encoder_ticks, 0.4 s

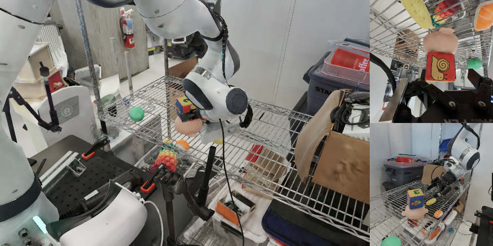R joints -30 37 11 -115 77 132 -149, 622 -63 122, 46 68 -58, -86 51 -9, 85. Camera -96 -539 655, 67 49 -56, 59 -81 0
1702,2466,2169,740,2924,3549,351,85

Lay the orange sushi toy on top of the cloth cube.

2081,2371,1948,632,2401,3805,847,55
